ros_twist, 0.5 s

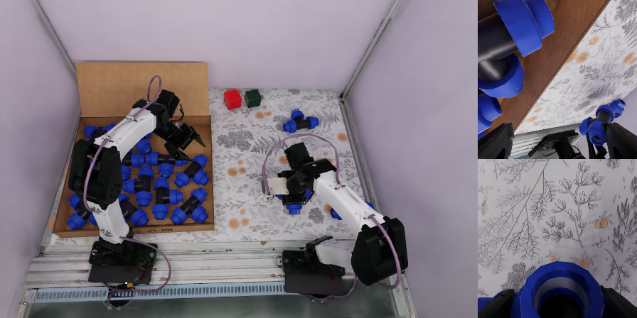R 209 -197 103, 16 18 -97, 97 17 19, 56. L 322 107 146, -3 -61 -79, 62 -64 46, 63. Camera -182 3 989, 50 -5 -87, 3 -100 7

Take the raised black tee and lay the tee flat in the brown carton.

right_twist: {linear: {x: 0.038, y: 0.080, z: 0.044}, angular: {x: 0.53, y: 0.10, z: -0.27}}
right_gripper: {position: 0.040}
left_twist: {linear: {x: -0.027, y: -0.028, z: 0.027}, angular: {x: -0.29, y: -0.45, z: -0.41}}
left_gripper: {position: 0.062}
